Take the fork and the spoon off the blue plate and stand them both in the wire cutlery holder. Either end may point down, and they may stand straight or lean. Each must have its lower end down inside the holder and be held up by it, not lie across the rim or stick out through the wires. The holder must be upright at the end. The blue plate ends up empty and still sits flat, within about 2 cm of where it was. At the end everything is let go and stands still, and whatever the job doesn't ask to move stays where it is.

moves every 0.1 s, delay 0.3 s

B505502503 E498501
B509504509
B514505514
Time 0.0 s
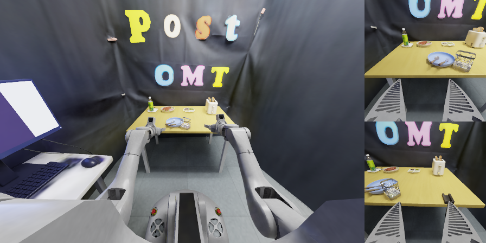C528 R562611445499540592600498502118e554596287 L447618442499544590600502500119e438596285 E500527

B517507516
B519508517
B520509517
B520509517
B521509517
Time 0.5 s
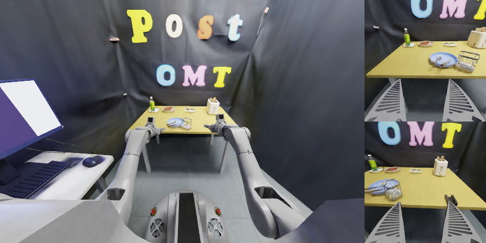C527 R563607444499540592600498502119e555591286 L448613441499544590600502501119e439591284 E500527

B521509517
B521509517
B521509516
B521509517
B521509517
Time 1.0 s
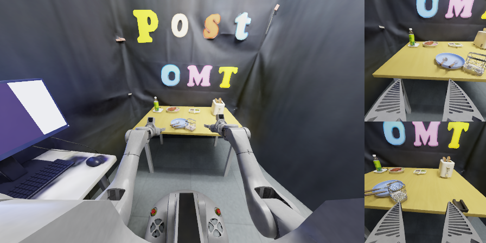C527 R564613447499540592600498502119e557598289 L450620443498544590600502501119e441598287 E500527

B521509517
B521509517
B520509517
B520509517
B520509517
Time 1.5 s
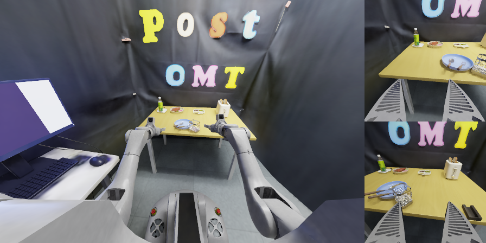C527 R564609449499540592600498502119e556594291 L450616446499544590600502500119e440594289 E500527

B521509517
B521509517
B521509517
B521509517
B521508517
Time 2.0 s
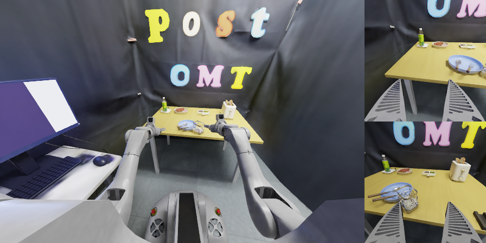C527 R561607444500540592600498501119e553592286 L447614442499544590600502500119e436592285 E500527

B521508516
B521508516
B521509517
B521509517
B521509517
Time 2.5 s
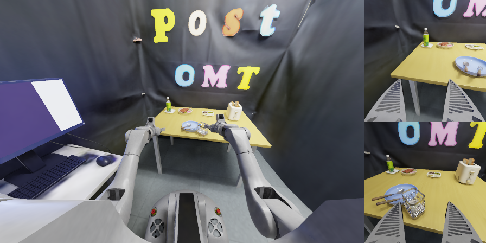C528 R560611443499540592600498502119e552596284 L445618439499544590600502501119e436596283 E500527

B521509517
B521509517
B521509517
B521508517
B521508517
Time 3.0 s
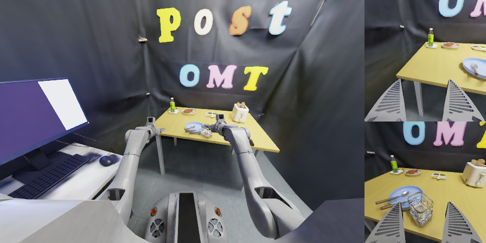C527 R559606445500540592600498501119e551591286 L445613442499544590600502500119e434590285 E500527

B521508517
B521508517
B521509517
B521509517
B516507512
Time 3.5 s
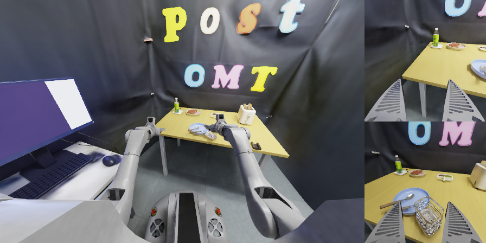C528 R561609444499540592600498502119e554594286 L447616441498544590600502501119e438594284 E500527

B512505507
B507503503
hold
hold
hold
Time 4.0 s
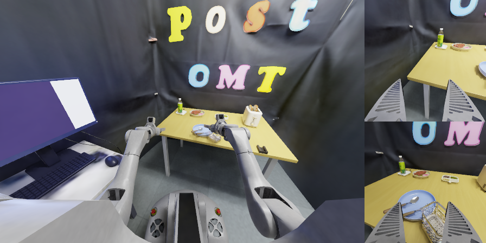C527 R562607445500540592600498501119e553591286 L447613442499544590600502500119e437591285 E500527

hold
R497501498501497496460
R494501496502495492460
R492502493503492487460
R491503492504490484468
R493505491505490483477
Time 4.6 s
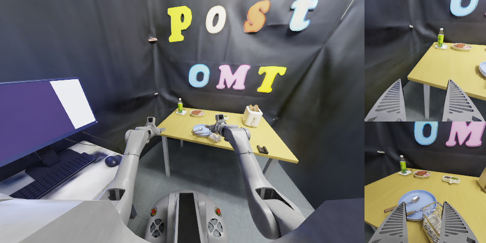C528 R562609442498539592600495504086e557595283 L449616440499544590600502500119e439594283 E500527

R493506491505490483500
R491507491504489483500
R490507492504489483500
R490508493505489483500
R490509492504489483500
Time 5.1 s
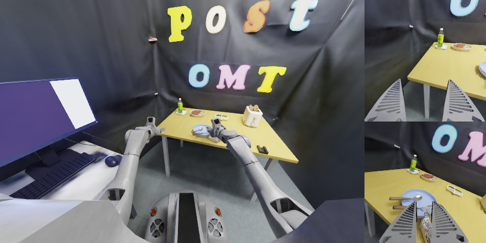C528 R557611438492534594593468519041e568598276 L449616440499544590600502500119e439594283 E500527

R491512493504490483500
R491511494504490483500
R490513495504489483500
R491512497504489483500
R491512499504489483500
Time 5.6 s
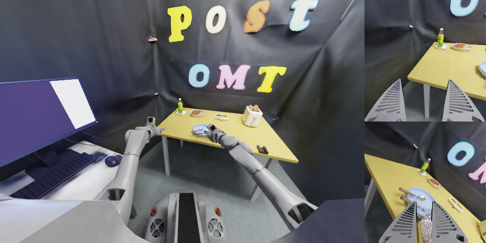C528 R551615434484529594575441531041e580599271 L449616440499544590600502500119e439594283 E500527

R492510501505489484500
R492510503505489484500
R493511504505489483500
R494509507505490483500
R495508509505491485500
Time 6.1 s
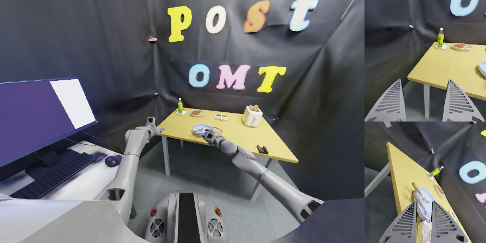C528 R545622432474529592548421538041e590596270 L449616440499544590600502500119e439594283 E500527

R497503508504493490500
R498502508503495493500
R498503507502496494500
R498503506502497495500
R498501506502497495500
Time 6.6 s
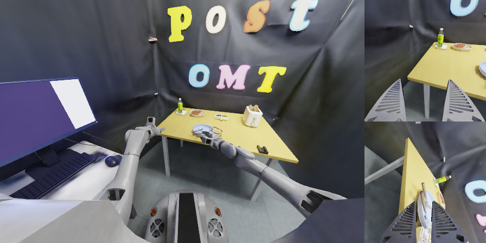C528 R542628434467530590523410538041e594593275 L449616440499544590600502500119e439594283 E500527

R497502506502497495500
R498502507502497495500
R498501505501497496500
R498498504
R499498502
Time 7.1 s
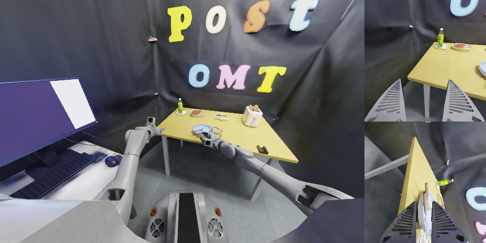C528 R541631436465531589513408537041e594592278 L449616440499544590600502500119e439594283 E500527

hold
hold
hold
hold
hold
hold
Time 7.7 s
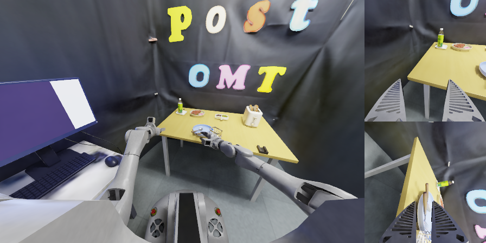C528 R541631437464531588510407536041e593591280 L449616440499544590600502500119e439594283 E500527

R495502511501500500500
R491504520
R488500522502500500500
R492496514
R494498512
R495501512
R494500512
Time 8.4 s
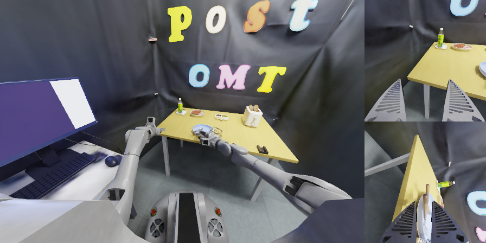C528 R538633443464531588509407536041e588590285 L449616440499544590600502500119e439594283 E500527

R494499510
R495499508
R496499508
R496499508
R496499507
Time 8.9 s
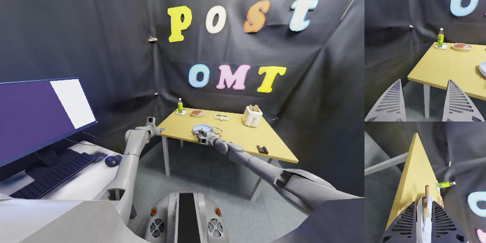C528 R536634447464530588509407535041e584589290 L449616440499544590600502500119e439594283 E500527

R496499506
R497498503500500500460
R498497502500500500460
R499498501500500500479
R501499501501500500488
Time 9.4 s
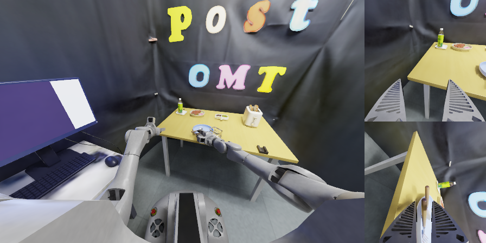C528 R535635450464530588509407535031e581588293 L449616440499544590600502500119e439594283 E500527

R501500501501500501488
R500499501500500501488
hold
R499498501
hold
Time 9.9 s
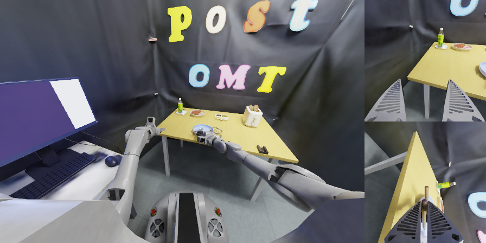C528 R535635450464530588508407535013e581587293 L449616440499544590600502500119e439594283 E500527

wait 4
R500487500
R500475500500501502490
R501463500498504507490
R502458500496506512490
R502453499496507515490
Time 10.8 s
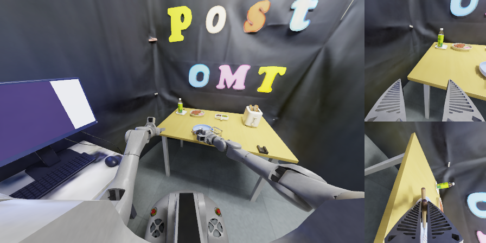C528 R534630451464529588510407535013e582587293 L449616440499544590600502500119e439594283 E500527

R502454497496508516490
R504457495496508516490
R504460494495507517490
R506464493495508517490
R507465492495508517490
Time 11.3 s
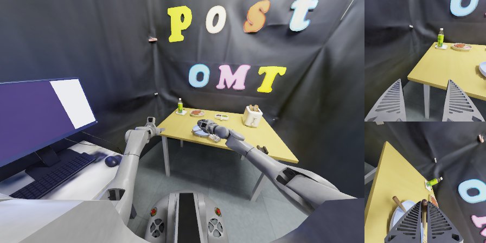C528 R536605452468526591536414537013e584588290 L449616440499544590600502500119e439594283 E500527

R509470490495508517490
R511472490496508517490
R512478490495507517490
R513480490495507517490
R516483491495508517490
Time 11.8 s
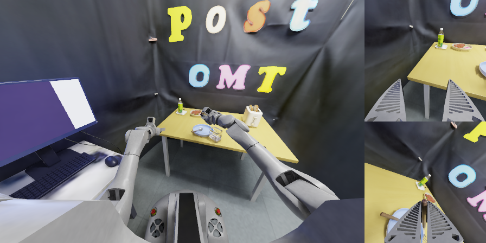C528 R542585450475524594565432534013e580590290 L449616440499544590600502500119e439594283 E500527

R516485491495508517490
R513491493497506513490
R507497494498503508490
R505502495498502505490
R505501496498502504490
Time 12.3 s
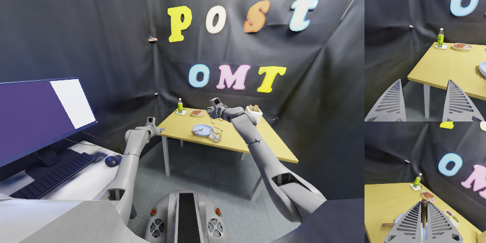C528 R551574446481524595586457528013e574590291 L449616440499544590600502500119e439594283 E500527

R505500496498502505490
R506499496499502505490
R505499497499502504490
R502502497
R501502498
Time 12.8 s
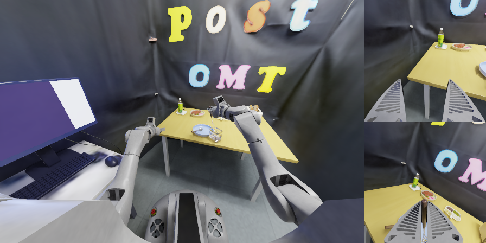C528 R554572445483525595591466525013e571591291 L449616440499544590600502500119e439594283 E500527

hold
R500502499
R500502499
R500502500
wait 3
R503516502
R506530504
R506539505500500501490
R503525503
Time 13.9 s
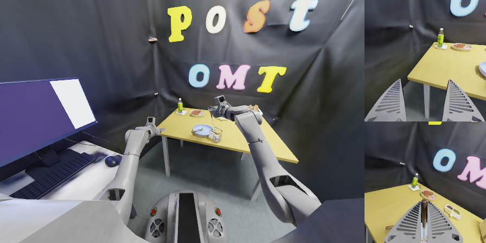C528 R555572444483525595592469524013e570591290 L449616440499544590600502500119e439594283 E500527

R502526503
R504530504
R504536504
R503525503
R502521502
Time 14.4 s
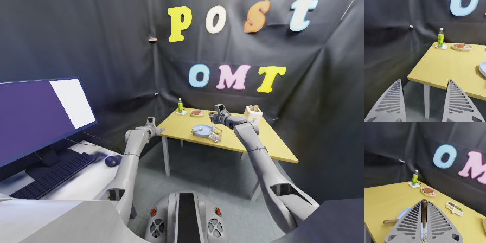C528 R558586446483524596592469524013e569594285 L449616440499544590600502500119e439594283 E500527

R502519503
R502519502
R502514502
R502511502
R501509502
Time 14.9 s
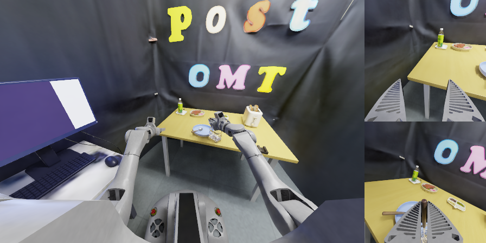C528 R559599447483525595592469524013e569595283 L449616440499544590600502500119e439594283 E500527

R501508501
R500508501
R501507501
R500507501
R500505501
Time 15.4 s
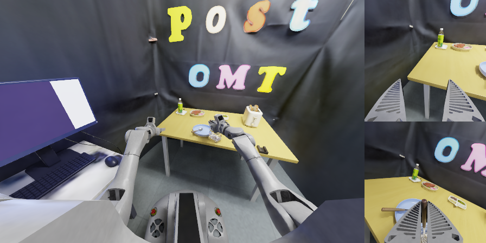C528 R560604448483525595592469524013e569596282 L449616440499544590600502500119e439594283 E500527

R500503501500499500530
R500501500500499500530
R500500500500500500525
R499499500500500500505
hold
